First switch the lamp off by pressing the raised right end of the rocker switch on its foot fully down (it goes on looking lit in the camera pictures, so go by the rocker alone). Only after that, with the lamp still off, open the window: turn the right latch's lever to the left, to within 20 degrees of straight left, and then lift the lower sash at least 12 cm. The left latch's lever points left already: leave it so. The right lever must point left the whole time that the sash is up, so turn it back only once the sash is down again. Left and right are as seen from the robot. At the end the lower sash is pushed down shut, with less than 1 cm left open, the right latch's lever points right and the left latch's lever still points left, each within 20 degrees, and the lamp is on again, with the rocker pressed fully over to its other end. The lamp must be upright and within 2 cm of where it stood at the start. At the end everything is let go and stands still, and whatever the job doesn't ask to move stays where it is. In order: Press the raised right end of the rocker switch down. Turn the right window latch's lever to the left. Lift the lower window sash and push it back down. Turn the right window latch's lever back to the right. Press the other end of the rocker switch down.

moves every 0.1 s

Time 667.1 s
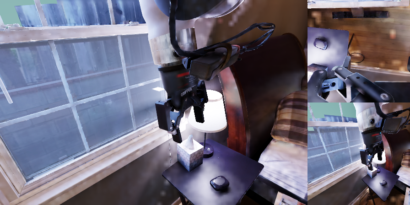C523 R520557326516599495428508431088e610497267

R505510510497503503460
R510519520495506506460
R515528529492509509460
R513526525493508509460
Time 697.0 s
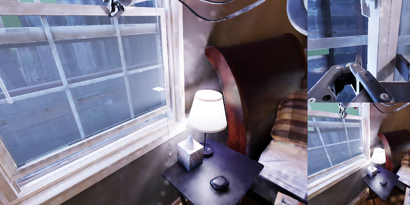C523 R456468434443536574522593471057e568494313

R501420498507498505500
R501413498507498505500
R501422498507498505500
R501431498507498506500
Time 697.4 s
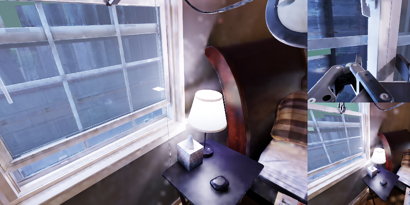C523 R455457434444537574522593470057e565496316

R501443498508498506500
R501454498507498505500
R501460498507498505500
R501463498507498505500
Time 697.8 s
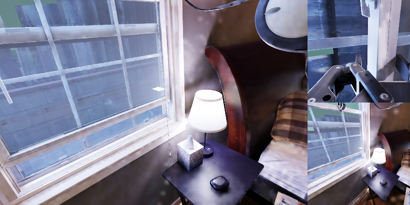C523 R455453434443537574522593471057e563497318

R501464498507498505500
R501465498507498505500
R501465498507498505500
R503479495505498503500
R506494491502498501500
R509508488500498499500
R509510487
R510523487497498497500
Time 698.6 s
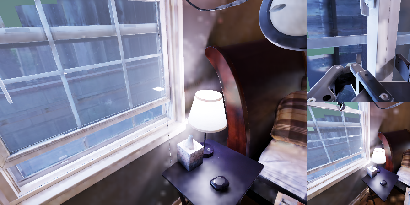C523 R456454433443536574521593471057e564497317

R510536488494498495500
R510545489492498494500
R510550490491499493500
R511558490490499492500
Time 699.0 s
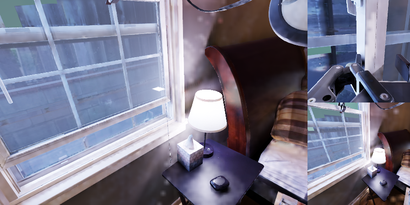C523 R456458433443537573522593470057e566496315

R511571489487499489500
R511585489485499488500
R511580489485499488500
R511572489486499489500
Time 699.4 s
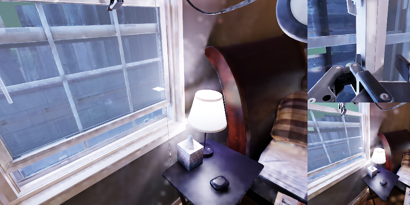C523 R456464433444541572525591467057e567495314

R510578490486499489500
R510571490487499489500
R510567490488500490500
R510576490486500489500
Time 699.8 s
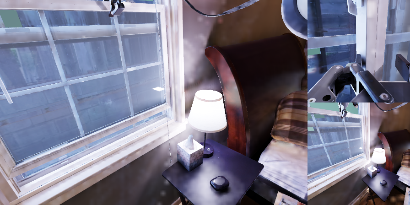C523 R456470432445544570527590465057e568494313

R510571491487500490500
R510582491486499489500
R509577491486499490500
R509571491487499490500
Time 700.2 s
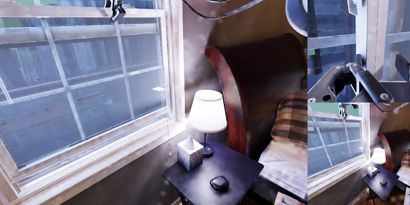C523 R456476432446548569529588462057e568494312

R509565491488499491500
R509572491487499490500
R509579491487499489500
R509576491487499490500
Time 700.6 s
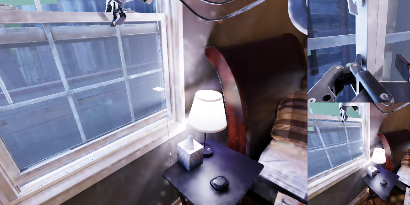C523 R456480432446550568530587460057e569494312

R509571492488499490500
R509573492487499490500
R508568492488499491500
R508571492488499490500
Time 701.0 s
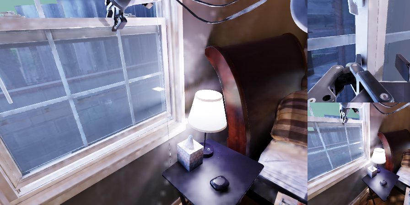C523 R456484432447552567532585458057e569494311

R508572492488499490500
R508573492487499490500
R508573492487499490500
R508572492488499491500
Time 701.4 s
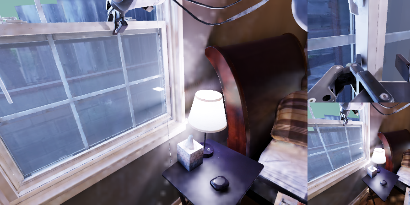C523 R457488432448554566533584457057e569494311

R508571492488499491500
R508570493488499491500
R508569493488499491500
R508566493488499491500
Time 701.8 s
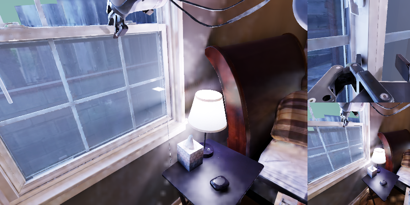C523 R457491432449556565534583455057e569493311

R508563493489499491500
R508561493489499492500
R508559493489499492500
R508559493490499492500
R507559493490499492500
R508559493490499492500
R508559493490499492500
R507559493490499492500
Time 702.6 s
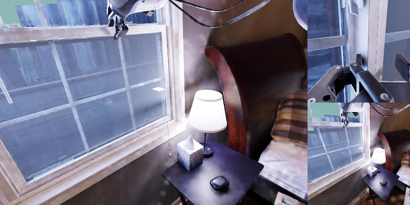C523 R457492432449557565534582455057e570493311

R509540493491499493531
R511521492492499494531
R512500492494499495528
R513477493497499497520
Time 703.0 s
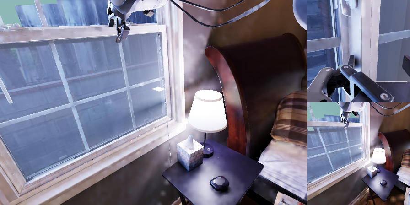C523 R458493431451560563536580452081e570493311

R518466502499499499511
R521464509
R526479520
R526493526
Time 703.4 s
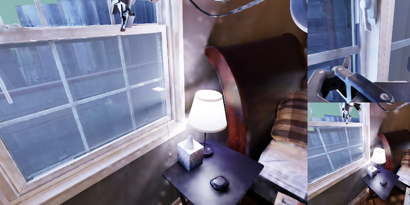C523 R465483434451559564535581453088e570494312

R518502522
R513511518
R508515513499497499500
R505512507
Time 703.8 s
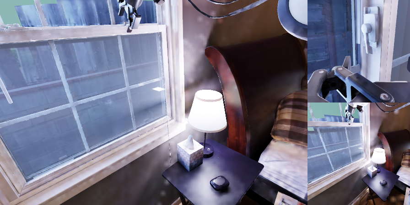C523 R469485441452560564536580452088e569494315

R503513504
R502515501
R501516499
R502514498
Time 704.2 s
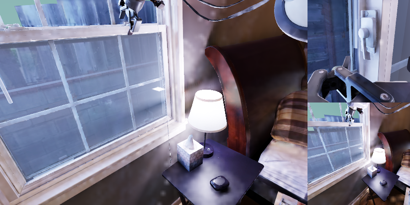C523 R469488443451560564536580452088e569495315

R502513497
R503513497
R503513497
R504514497
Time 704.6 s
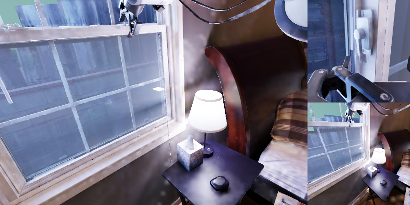C523 R468490443451560564536580453088e569495315

R504513496
R504510495
R505507494
R505505494
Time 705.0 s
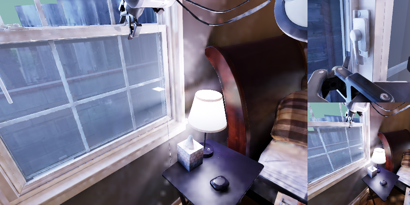C523 R468492444451560564536580453088e569495315

R505505494
R505505494
R505503494
R503501495
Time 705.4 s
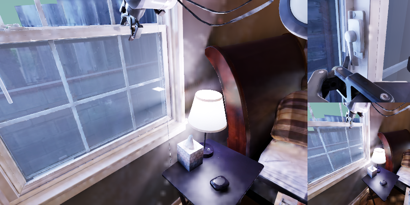C523 R469494443450560563537580453088e570494314

R502499496
R500499498
hold
hold
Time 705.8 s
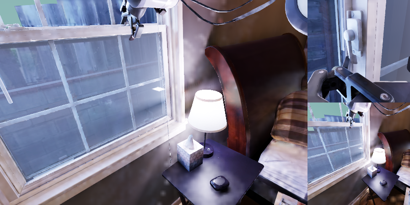C523 R469493442450560563537580453088e571494313

R498501501
R498501501
R498501501
R498501501
R499501501
R498501501
R498501501
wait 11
R502499501
R502498501
R504501498
R506503495
R509506492
R513508488
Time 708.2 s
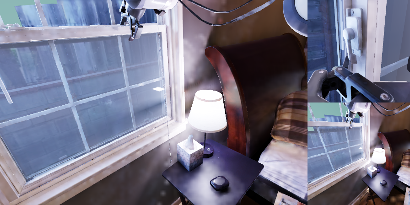C523 R469494442450560562537580453088e571494313

R518509487
R523510485
R528510486
R532510488
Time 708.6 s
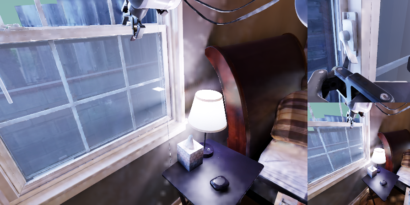C523 R472494441450560563537580453088e573493311

R534508493
R534506497
R533504501
R530503503
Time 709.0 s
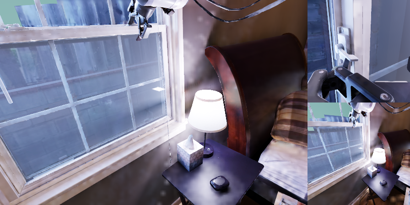C523 R478494442450560562537580453088e575492309

R525502502
R523501501
R521500501
R521498502
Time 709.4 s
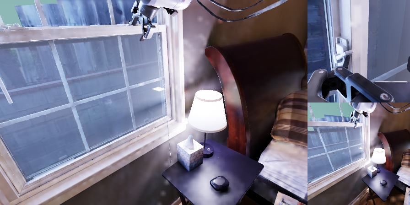C523 R482495444450560562537580452088e576492309

R519497501
R517496502
R515494503
R513494504
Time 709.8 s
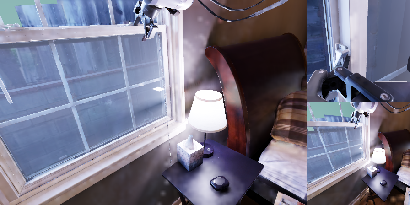C523 R484495445450560562537580452088e576492309

R512494503
R510494502
R508494501
R507495500
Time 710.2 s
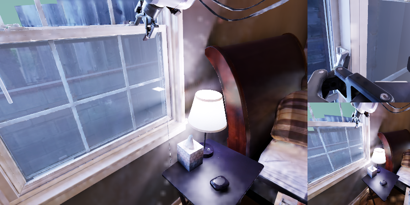C523 R485495446450560562537580452088e576492309

R506495500
R505496499
R503497498
R501498497
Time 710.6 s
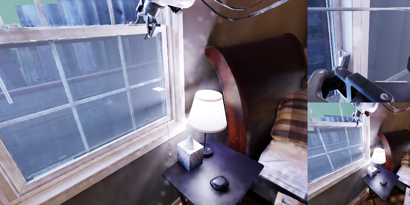C523 R487494447450560563537580453088e577492309

R500499496
R499500496
R499501497
R499501498
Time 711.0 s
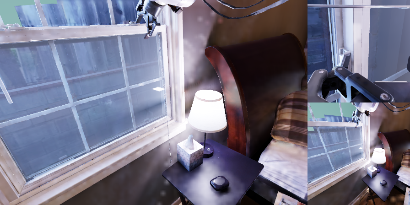C523 R486493446450560563537580453088e577492309

R500502499
hold
hold
hold
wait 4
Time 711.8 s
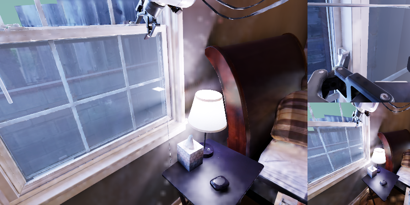C523 R486494446450560562537580453088e577492309

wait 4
R501499503
R501500507
R501500508
R501500510
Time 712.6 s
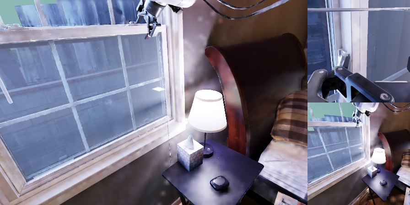C523 R487494446450560562537580452088e577492308

R500500512500501500500
R499500513
R497500515
R495499517
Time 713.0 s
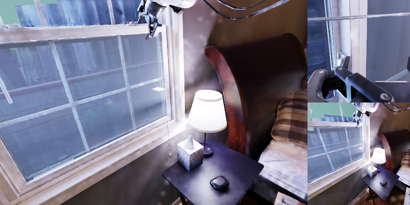C523 R488494447451560563537580452088e577492309

R495498518
R494497519
R493497520
R493497519
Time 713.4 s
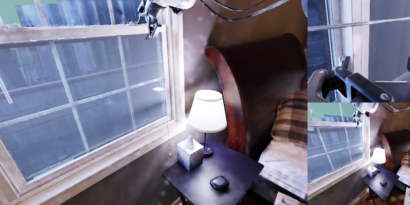C523 R488494449451560563536580452088e576492310

R493498517
R494498514
R495498512
R495498511
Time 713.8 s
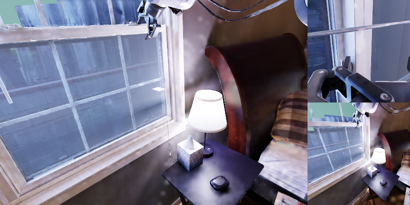C523 R487494450451560563536580452088e575493312

R495498511
R495497510
R496497507
R497497504
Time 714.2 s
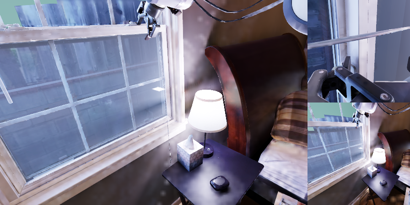C523 R487494452451561562537579452088e574493314

R498497502
R498497502
R498497502
R498497502
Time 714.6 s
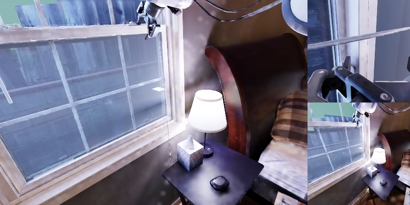C523 R487494452451561562538579451088e574493314

R504492489501500501460
R511487477500500501460
R515484469500500501460
R525496463495501502460
